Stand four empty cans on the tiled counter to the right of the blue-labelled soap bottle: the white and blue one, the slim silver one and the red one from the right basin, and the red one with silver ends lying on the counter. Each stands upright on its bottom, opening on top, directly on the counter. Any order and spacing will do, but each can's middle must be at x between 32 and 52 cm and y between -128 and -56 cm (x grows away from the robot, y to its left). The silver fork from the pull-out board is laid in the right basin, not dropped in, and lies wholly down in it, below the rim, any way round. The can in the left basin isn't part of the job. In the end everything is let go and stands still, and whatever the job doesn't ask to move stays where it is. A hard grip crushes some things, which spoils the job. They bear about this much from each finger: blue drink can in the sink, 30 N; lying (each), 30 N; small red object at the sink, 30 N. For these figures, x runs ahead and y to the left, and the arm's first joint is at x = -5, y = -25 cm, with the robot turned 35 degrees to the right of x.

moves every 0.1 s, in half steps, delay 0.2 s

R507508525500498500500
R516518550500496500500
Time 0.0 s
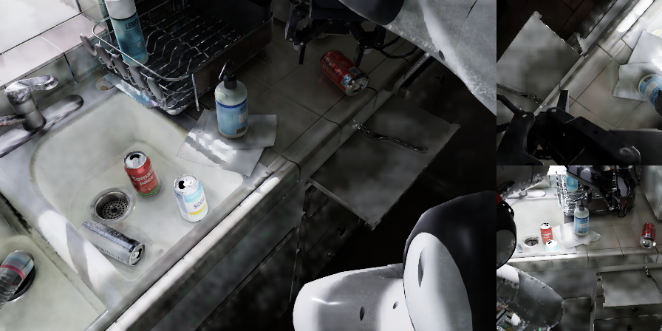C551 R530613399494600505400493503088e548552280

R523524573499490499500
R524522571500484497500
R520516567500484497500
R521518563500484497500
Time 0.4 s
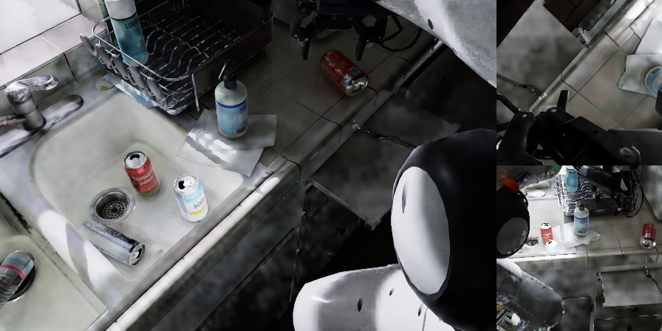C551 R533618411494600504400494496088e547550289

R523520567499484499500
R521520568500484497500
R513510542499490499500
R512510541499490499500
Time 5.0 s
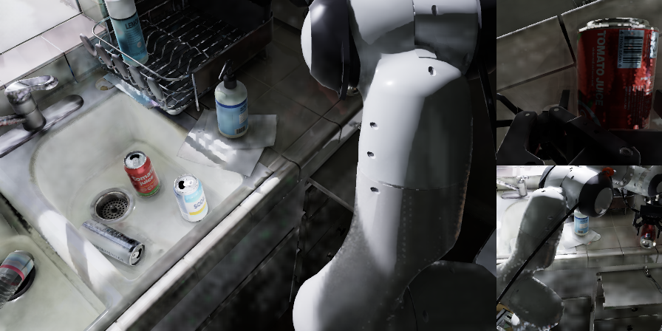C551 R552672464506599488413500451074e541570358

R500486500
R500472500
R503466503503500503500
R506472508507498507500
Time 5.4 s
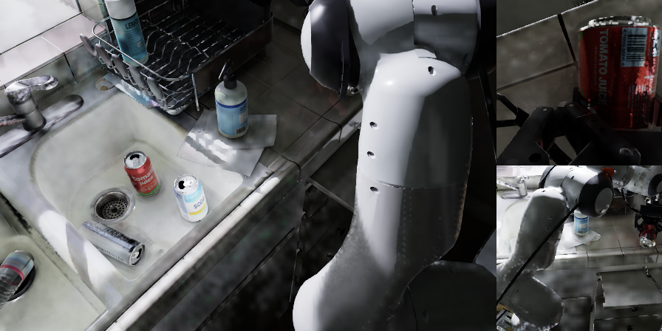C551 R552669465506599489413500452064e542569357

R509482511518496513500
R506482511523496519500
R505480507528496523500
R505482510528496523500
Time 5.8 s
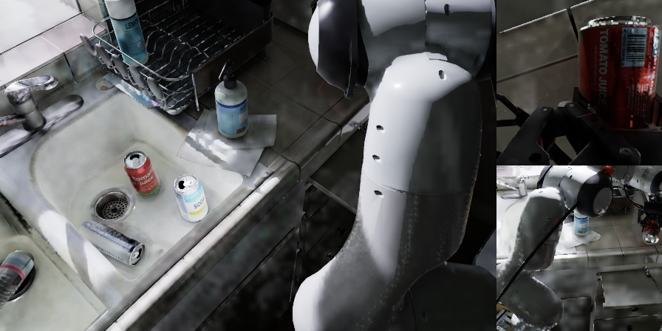C551 R553665467498600499414498450064e544566353

R506484511531496523500
R505484510529496521500
R503482511528496520500
R503486511526496519500
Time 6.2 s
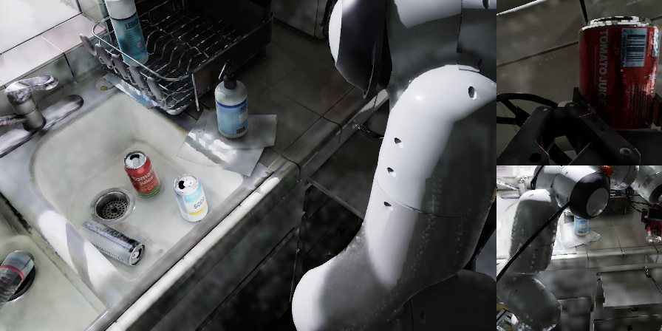C551 R555660470482596519416495447064e547561346

R502494507516498512500
R500500500504500504500
R494498500
hold
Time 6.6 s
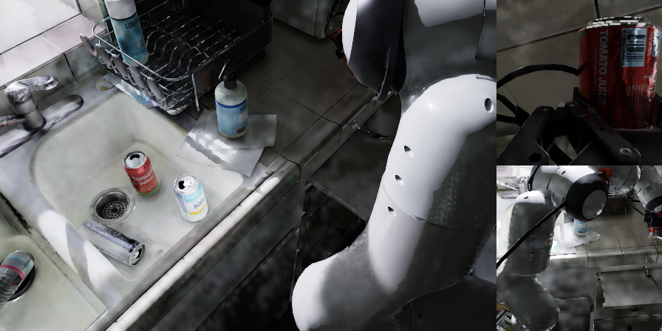C551 R555659471473591530417493445064e549559343

hold
hold
R503496503507500504500
R505492507515498511500
R509486511525498517500
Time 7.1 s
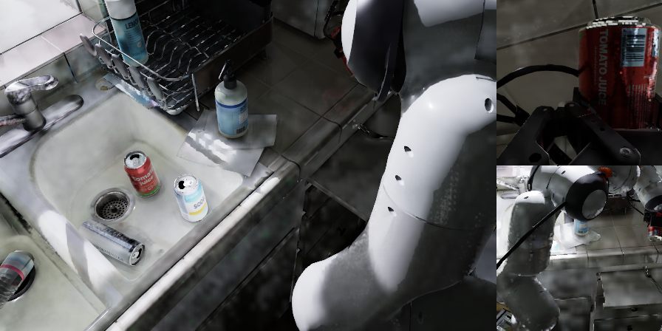C551 R555658472472591531417494445064e549559342

R509484514529498521500
R506484517532498521500
R506486517532496521500
R506488520532498521500
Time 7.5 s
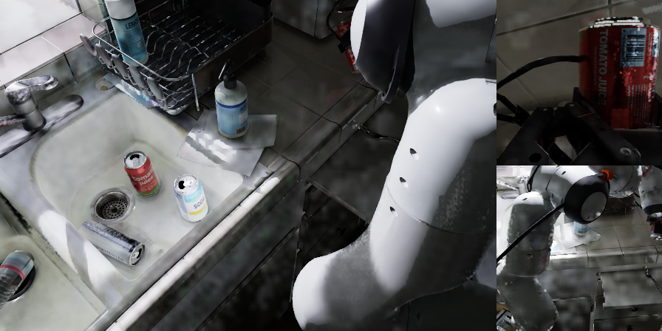C551 R557655475460579547419493442064e552559341

R508488521532498521500
R509494522531498520500
R509494522531498520500
R511496524532498521500
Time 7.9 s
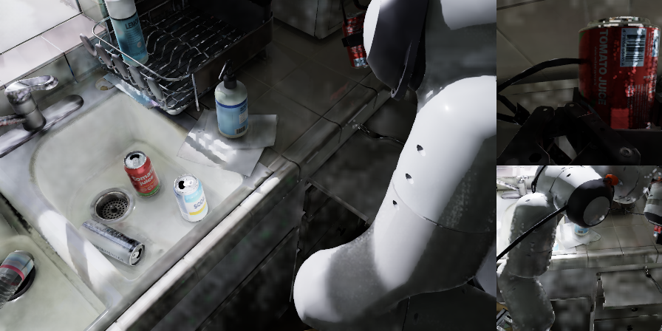C551 R559653478449560561421494440064e555560342

R512498522532500521500
R512502522533500520500
R511502521532500518500
R511504521530500517500
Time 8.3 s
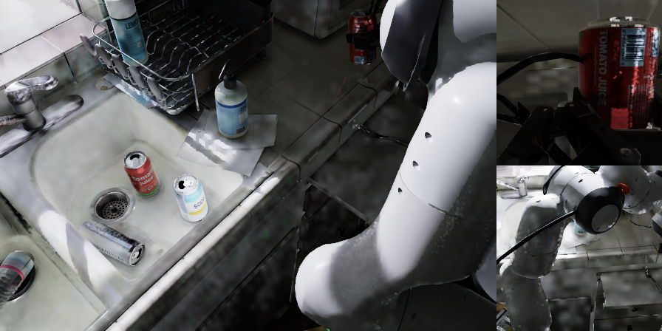C551 R562653483441536572422496438064e561563346

R512504519526500516500
R511506518517500511500
R511510518512500505500
R505504513506500503500
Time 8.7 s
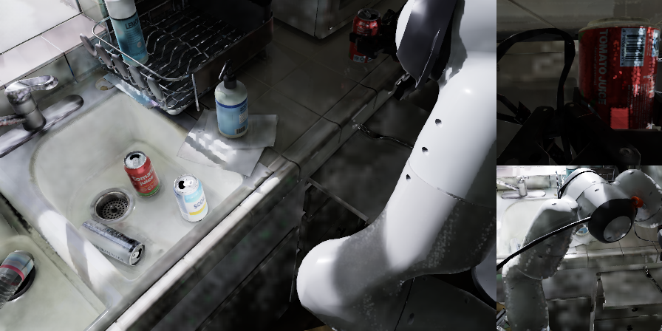C551 R564654486438516576422498437064e566568351

R500508506
R500512500
R501514501
R501514501
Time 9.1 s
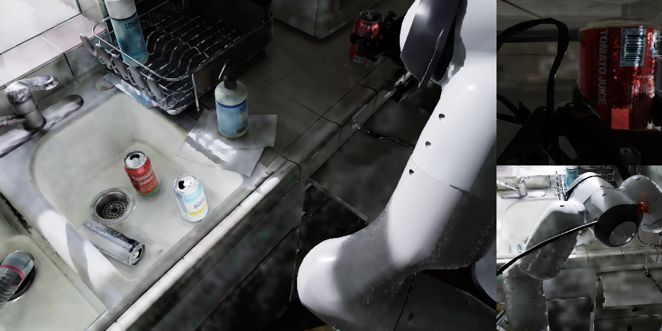C551 R565656488437514577423499437064e568571353

R501514501
R500514500
R500508500
hold
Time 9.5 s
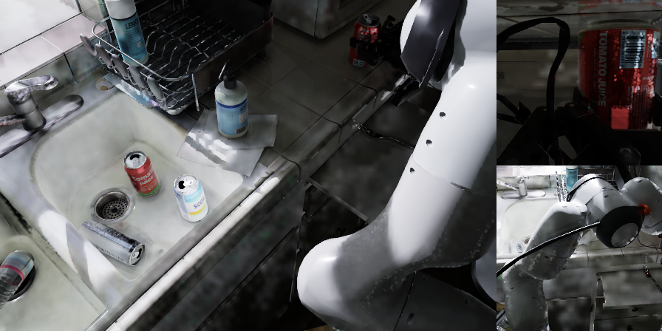C551 R565659488437514577423499437064e569572354

hold
hold
hold
R501498501501500499524
R500498500501500499524
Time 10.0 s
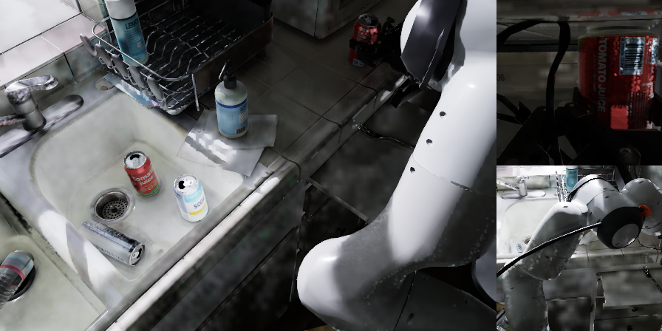C551 R565659488437514577423499437065e569573354

R509488490500500500521
R519480477500500500511
R531458452
R536444438
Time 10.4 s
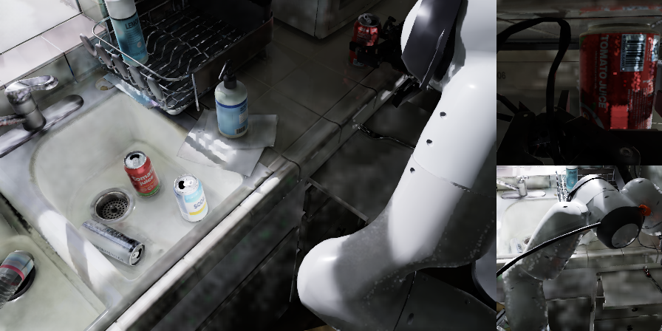C551 R567657486438513577422500437088e569570351

R515430422495494490500
R495424414495490482500
R467424415492486473500
R458432418492484468500
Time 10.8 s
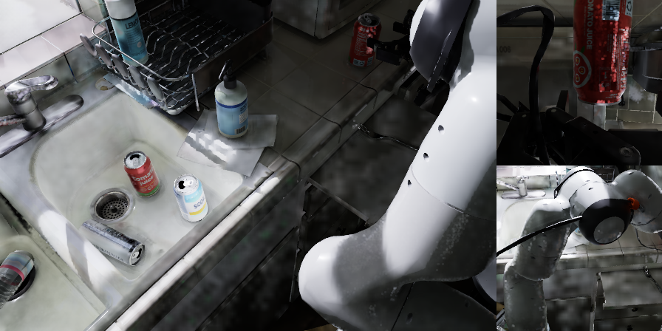C551 R570644472436518574425504434088e564561339

R445444427491482465500
R439446430491484465500
R442460442492486471500
R447468454493488475500
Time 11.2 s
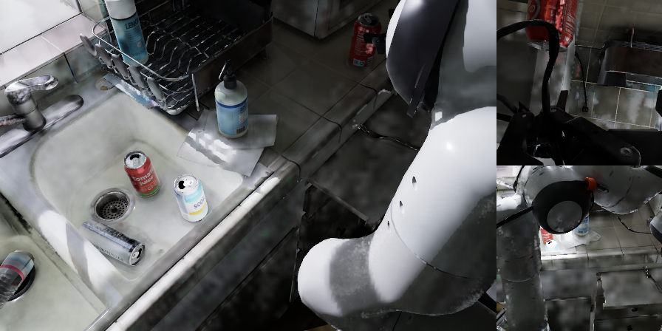C551 R560630456434538565437518425088e552552321

R453476462493488478500
R474488478497494486500
R469484477497494486500
R459488471496490480500
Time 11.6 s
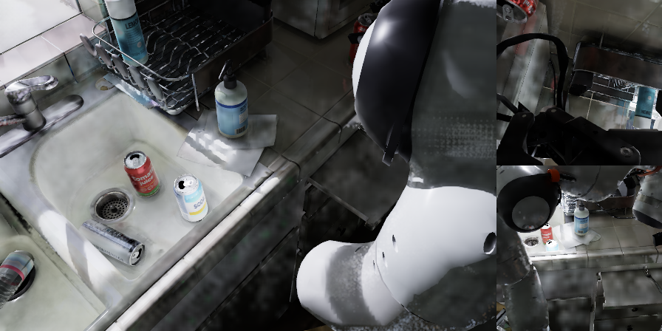C551 R550624448436550558446524419088e544549309

R440474464495488476500
R464478477497496486500
R469492477497494486500
R459496476496488480500
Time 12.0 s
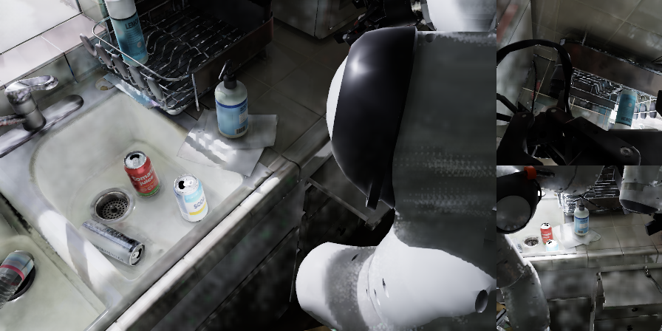C551 R540619442439559553455529416088e538549301

R435480467495486476500
R461482478498496485500
R469496480497494486500
R457500479498490482500
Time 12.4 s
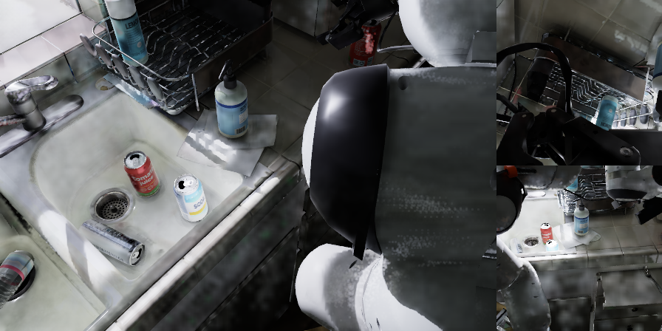C551 R531617437444568547465532412088e534550294

R432488473498488476500
R460488482498494485500
R467500483497494486500
R457504482496490483500
